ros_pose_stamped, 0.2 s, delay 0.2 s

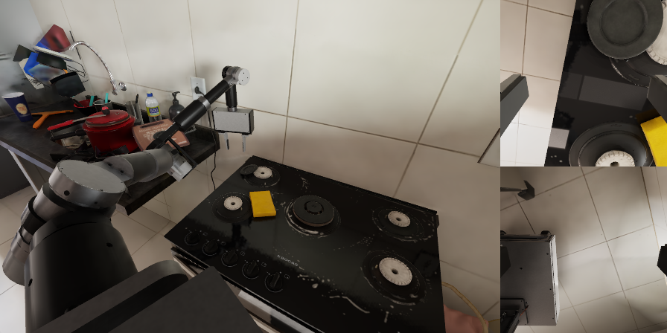R 463 -415 104, 4 1 -100, 1 -100 -1, 82. L 607 763 136, 4 -4 -100, 56 -83 5, 65. Base. Head 51 34. Camera 112 57 623, 52 64 -56, 78 -63 1
right_pose: {position: {x: 0.4631, y: -0.4152, z: 0.1037}, orientation: {x: -1.000, y: -0.004, z: -0.020, w: 0.006}}
right_gripper: {position: 0.0819}
left_pose: {position: {x: 0.6069, y: 0.7633, z: 0.1359}, orientation: {x: 0.956, y: 0.293, z: 0.012, w: 0.024}}
left_gripper: {position: 0.0648}
base: {forward: 0.0000, left: 0.0000, turn_left: 0.000}
head: {pan: 0.890, tilt: 0.593}

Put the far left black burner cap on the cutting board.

right_pose: {position: {x: 0.4631, y: -0.4152, z: 0.1037}, orientation: {x: -1.000, y: -0.004, z: -0.020, w: 0.005}}
left_pose: {position: {x: 0.6173, y: 0.7567, z: 0.1237}, orientation: {x: 0.992, y: 0.115, z: 0.019, w: 0.051}}
left_gripper: {position: 0.0641}
base: {forward: 0.0000, left: 0.0000, turn_left: -0.001}
head: {pan: 0.888, tilt: 0.592}
